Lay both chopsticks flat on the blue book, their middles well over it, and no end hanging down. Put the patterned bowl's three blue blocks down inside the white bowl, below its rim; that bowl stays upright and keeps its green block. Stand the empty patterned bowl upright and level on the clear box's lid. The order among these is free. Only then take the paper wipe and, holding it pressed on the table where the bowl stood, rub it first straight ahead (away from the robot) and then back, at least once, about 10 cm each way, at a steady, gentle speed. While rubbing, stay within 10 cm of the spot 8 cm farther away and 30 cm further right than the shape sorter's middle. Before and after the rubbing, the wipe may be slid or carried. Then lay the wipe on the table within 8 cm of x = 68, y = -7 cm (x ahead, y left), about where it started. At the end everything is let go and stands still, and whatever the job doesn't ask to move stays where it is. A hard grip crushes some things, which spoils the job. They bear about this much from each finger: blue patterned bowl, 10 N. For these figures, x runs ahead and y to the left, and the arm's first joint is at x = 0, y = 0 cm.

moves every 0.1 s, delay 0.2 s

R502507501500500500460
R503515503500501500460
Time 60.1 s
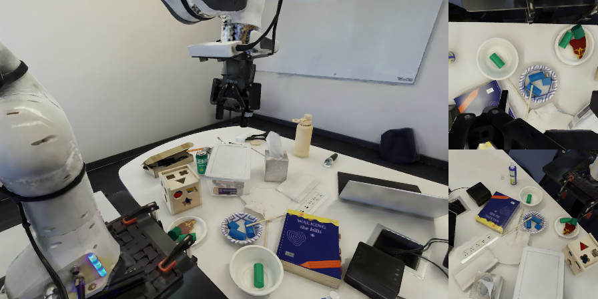C526 R500548380487598485435503576088e411448328

R508537507500502500460
R513556511500503501460
R517576514500504502468
R520589517500506502477
R523596518500506503486
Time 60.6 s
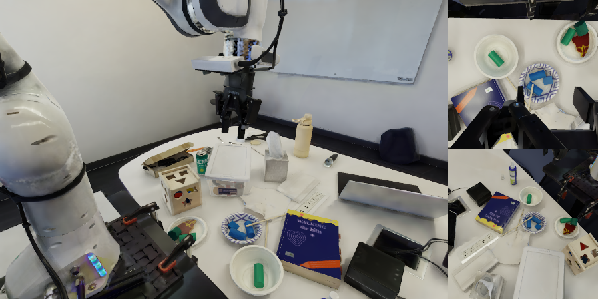C526 R502558382487598485435503576053e416448331

R524598519500507503500
R525598520500507503500
R527597521500507502500
R529596522499507502500
R531597523499506502500
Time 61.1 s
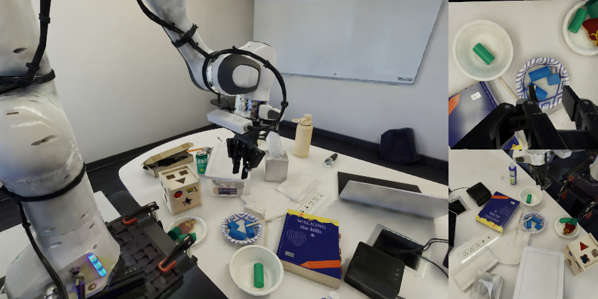C526 R507592387484598486439501579034e438452348

R530592523500506502500
R528587524500505502500
R524568520501504502500
R520550517501503501500
R516528514501503501500
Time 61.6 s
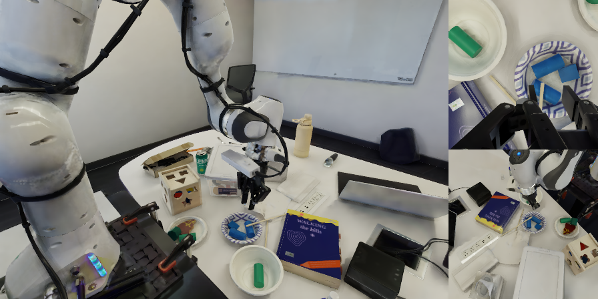C526 R514625392481597486444501583034e460468366

R512512511
R509502510
R506499508
R504498506
R502499506
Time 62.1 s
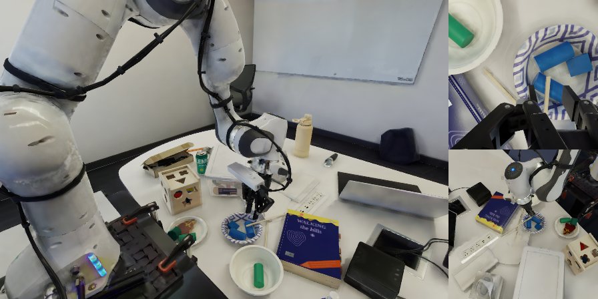C526 R518635395481597486445501583034e468477371

R501499504
R500500502
hold
hold
hold
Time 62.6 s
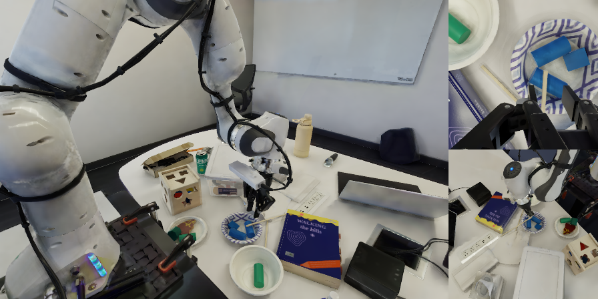C526 R519635396480597487446500584034e468478371

hold
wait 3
R499504503
R498509505
R498522505
R499534504
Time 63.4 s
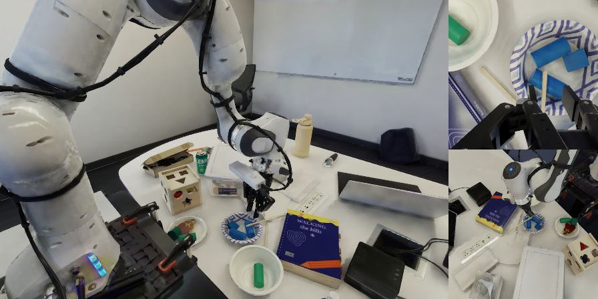C526 R519635396480597487446500584034e469478371

R501539502
R503541502
R505534502
R506527503
R507516503
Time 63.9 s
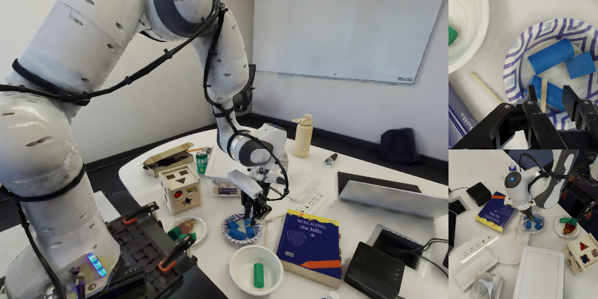C526 R517645397478597486446500584034e472485374

R506508503
R506503503
R505501502
R504501502
R503501501
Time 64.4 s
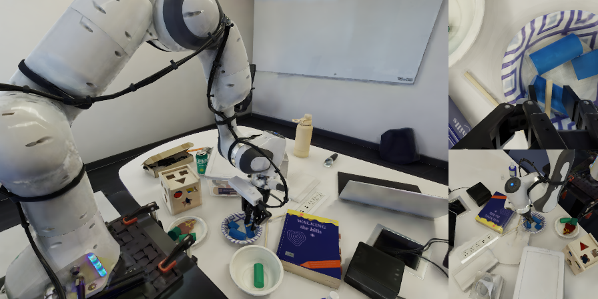C526 R517650397478596486446500584034e474489375

R502501501501500498466
R500501500501500499466
R499501499500500499468
R498501499500500500478
R498500498500500500488
